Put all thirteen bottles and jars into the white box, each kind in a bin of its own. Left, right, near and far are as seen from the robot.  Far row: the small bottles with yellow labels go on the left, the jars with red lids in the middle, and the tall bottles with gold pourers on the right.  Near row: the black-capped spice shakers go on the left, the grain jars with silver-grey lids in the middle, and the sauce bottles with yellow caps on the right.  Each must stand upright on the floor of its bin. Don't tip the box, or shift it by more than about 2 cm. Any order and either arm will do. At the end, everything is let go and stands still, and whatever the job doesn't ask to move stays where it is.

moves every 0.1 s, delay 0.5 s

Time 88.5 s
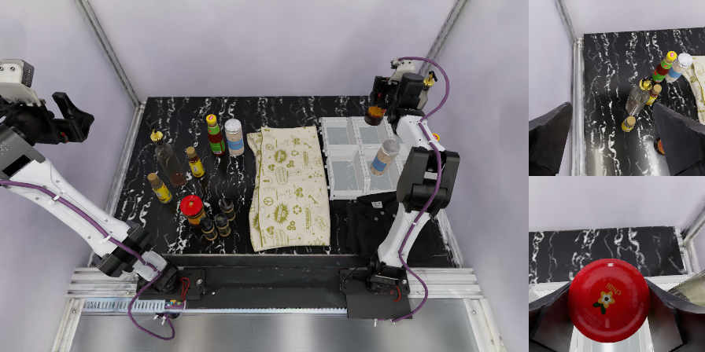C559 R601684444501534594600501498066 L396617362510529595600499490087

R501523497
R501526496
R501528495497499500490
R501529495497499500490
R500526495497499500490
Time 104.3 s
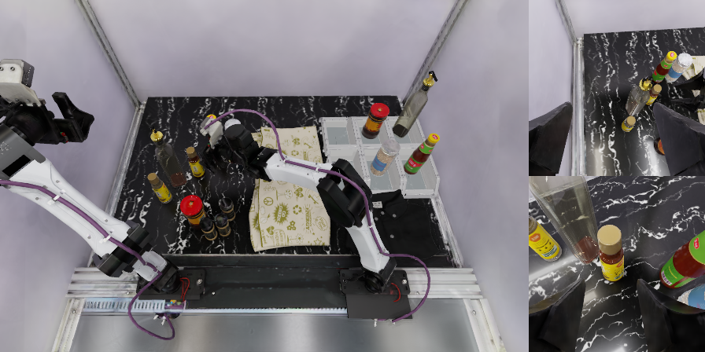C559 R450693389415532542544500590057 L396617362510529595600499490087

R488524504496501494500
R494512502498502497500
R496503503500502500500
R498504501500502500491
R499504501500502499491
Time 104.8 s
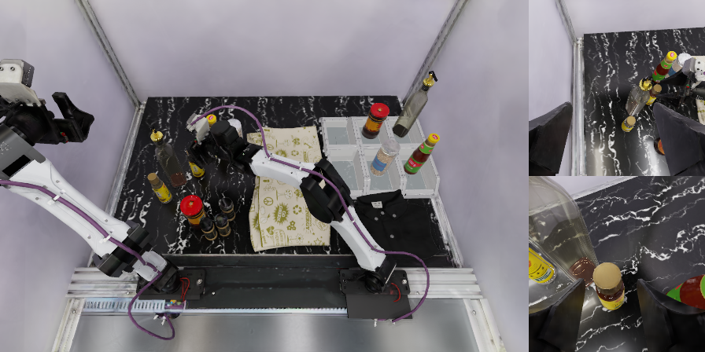C559 R437699395414532540542500591057 L396617362510529595600499490087

R499505501500502499494
R499505501
R499505501
R499505501
R499505501499502499494
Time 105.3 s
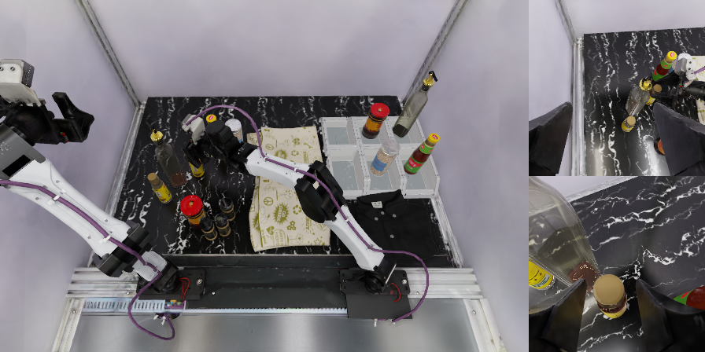C559 R436699396414532540542501591048 L396617362510529595600499490087

R500506501499501499494
R501506501499501499495
R502505500
R501503500
R501503500
R501503499499500499460
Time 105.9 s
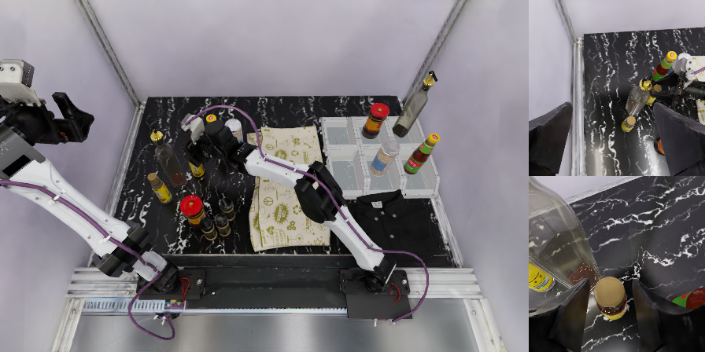C559 R435699396414532541543500590045 L396617362510529595600499490087

R501503499499500499460
R501503499499500499471
R501503499500500499472
R501502499500500499472
R501503499500500499472
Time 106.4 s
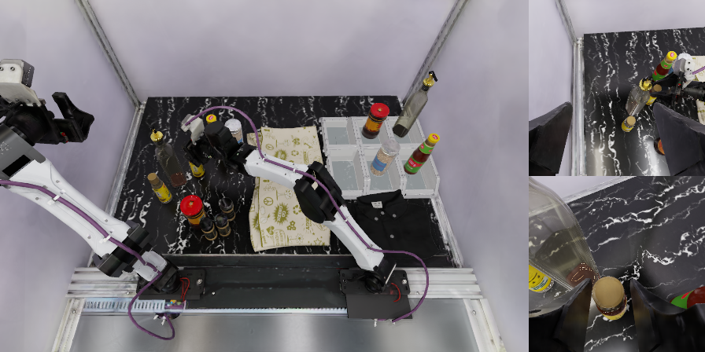C559 R435700396415532541544500590030 L396617362510529595600499490087

R500488500502500502490
R499473502504500505490
R498463502504500506490
R498454502505500506490
R509441494503500504490
R520427486502500503490
R519428487503500505490
R516430490504499506490
R508435496506499509490
R504447499506499509490
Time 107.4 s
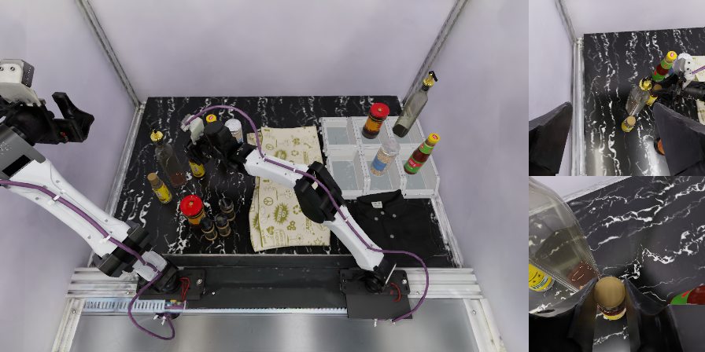C559 R436700396416534541544501590029 L396617362510529595600499490087

R502456498505499508490
R501456498506499508490
R501456499506499508490
R501458499506500508490
R500467500505500507490
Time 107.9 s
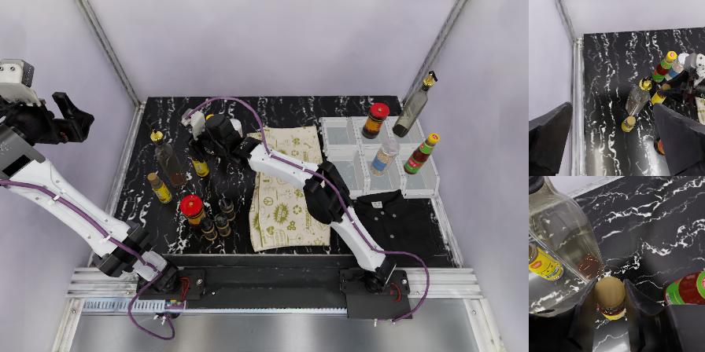C559 R440693392417538540544502590029 L396617362510529595600499490087

R498482500503499505490
R509498505501502501490
R520510509498504498490
R534512513497507496490
R544502520497510497490
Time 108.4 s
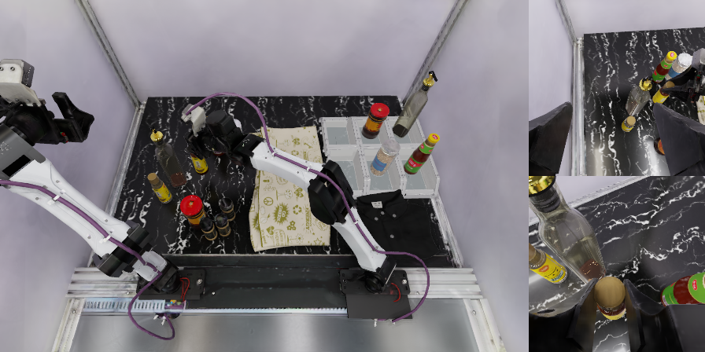C559 R440682392415532542544500590029 L396617362510529595600499490087

R550490525499511498490
R551484526500512500490
R550487525501512500490
R549495523500512499490
R547501523499512498490
